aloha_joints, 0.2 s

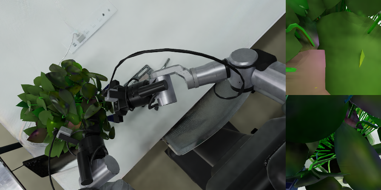R joints -60 -11 60 -64 -48 20 -73, 472 220 124, 45 78 -43, 77 -59 -25, 103. L joints -13 25 13 -105 42 63 66, 505 279 148, 76 -24 -60, 17 -82 55, 103. Camera 353 103 1002, 4 -4 -100, -71 -71 0
[-0.231, 0.429, 0.224, -1.833, 0.734, 1.095, 1.160, 1.00, -1.040, -0.188, 1.046, -1.124, -0.830, 0.348, -1.282, 1.00]

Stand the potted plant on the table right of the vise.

[-0.247, 0.430, 0.221, -1.856, 0.761, 1.115, 1.149, 1.00, -1.069, -0.198, 1.066, -1.170, -0.821, 0.351, -1.244, 1.00]
